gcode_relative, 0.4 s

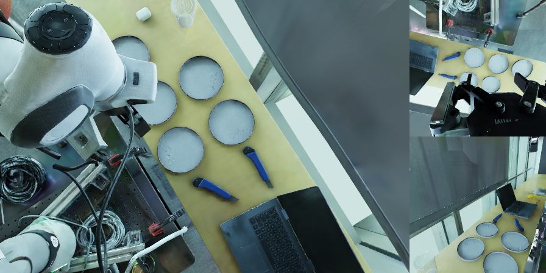R 422 143 516, -6 -6 -100, -26 96 -4, 88. Camera 500 -61 1185, 7 12 -99, 87 -49 0

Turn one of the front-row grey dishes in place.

G91 G1 X7.5 Y-3.6 Z-22.5 A0.4 B-0.1 C4.3 S44.2
